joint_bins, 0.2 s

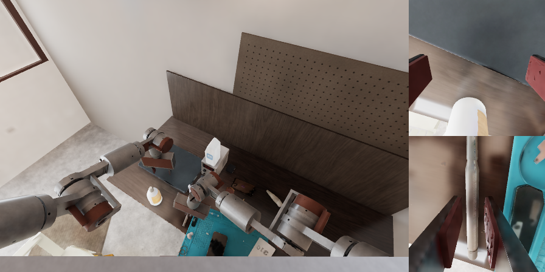R joints 134 -112 -143 -23 29 59 61, 382 65 22, 8 16 -98, -33 -93 -18, 18. L joints -125 -102 131 -36 -15 70 -29, 575 209 84, 1 0 -100, -12 -99 0, 78. Torso joints 364. Base. Camera 62 -1 981, 64 -1 -76, 0 -100 1

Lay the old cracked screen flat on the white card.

123 138 128 97 124 145 136 131 128 128 128 128 128 128 128 236 128 128 128 128
